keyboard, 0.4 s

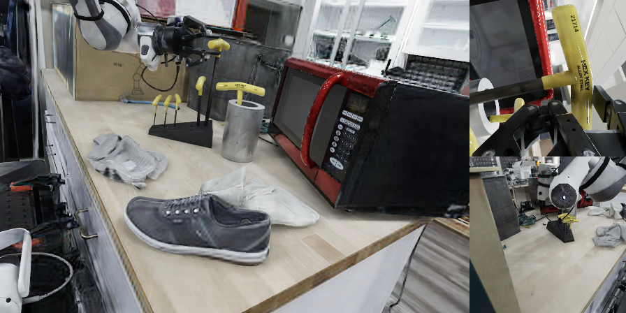R -48 21 844, 96 -8 -26, -13 -98 -16, 38. Camera 306, 6 37 93, 99 -17 0

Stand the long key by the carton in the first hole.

> a38 r8 w11 x1
